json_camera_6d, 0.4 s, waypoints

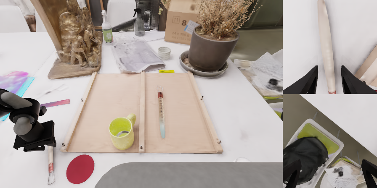R 584 -93 350, 1 69 72, -64 -55 54, 89. L -330 184 496, 1 70 72, 94 -26 24, 35. Base. Camera 503, -1 -69 -72
{"right": {"position": [0.584, -0.093, 0.350], "rotation": [-0.768, 0.468, -0.436, -0.640, -0.546, 0.541], "gripper": 0.089}, "left": {"position": [-0.330, 0.184, 0.496], "rotation": [-0.352, -0.670, 0.654, 0.936, -0.261, 0.237], "gripper": 0.035}, "base": [0.000, 0.000, 0.000]}

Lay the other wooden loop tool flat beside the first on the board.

{"right": {"position": [0.584, -0.094, 0.350], "rotation": [-0.759, 0.480, -0.439, -0.651, -0.546, 0.528], "gripper": 0.089}, "left": {"position": [-0.329, 0.192, 0.503], "rotation": [-0.346, -0.675, 0.652, 0.938, -0.260, 0.229], "gripper": 0.035}, "base": [0.000, 0.000, 0.001]}
